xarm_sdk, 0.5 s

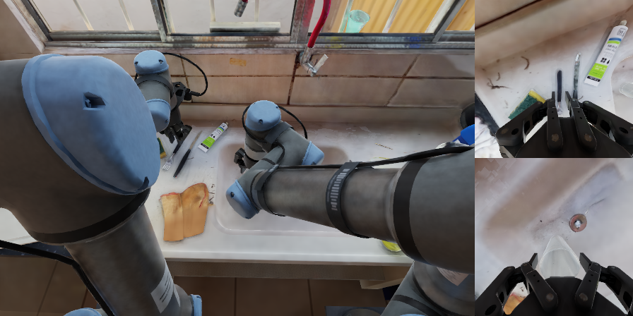R 430 -33 107, 0 0 -100, -61 -79 0, 88. L 556 231 140, -1 0 -100, -32 -95 0, 24. Camera 44 16 846, 53 1 -85, 2 -100 0
right.set_servo_cartesian([430.0, -33.3, 107.0, -179.9, 0.0, -37.7])
right.set_gripper_position(850)
left.set_servo_cartesian([556.3, 230.7, 140.1, 179.8, 0.3, -18.6])
left.set_gripper_position(232)

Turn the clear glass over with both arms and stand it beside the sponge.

right.set_servo_cartesian([430.0, -33.3, 103.8, -179.9, 0.0, -38.0])
right.set_gripper_position(267)
left.set_servo_cartesian([557.1, 231.2, 194.4, 179.9, 0.1, -18.7])
left.set_gripper_position(238)
